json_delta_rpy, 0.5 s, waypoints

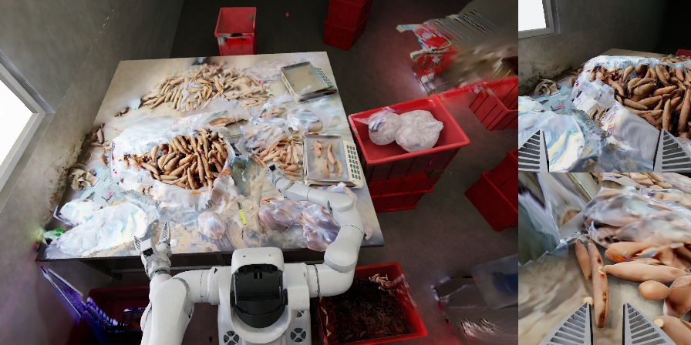R 750 -75 40, 78 20 -60, 39 -90 21, 34. L 273 440 325, 84 40 -37, 44 -90 0, 119. Camera -169 -12 1364, 56 0 -83, -4 -100 -3

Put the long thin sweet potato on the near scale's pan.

{"right": {"position": {"x": 18.7, "y": 8.7, "z": -16.6}, "rotation": {"roll": 0.1, "pitch": 0.3, "yaw": -0.1}, "grip": 0.18}, "left": {"position": {"x": 0.1, "y": -0.1, "z": 0.1}, "rotation": {"roll": 0.0, "pitch": 0.0, "yaw": -0.1}}}
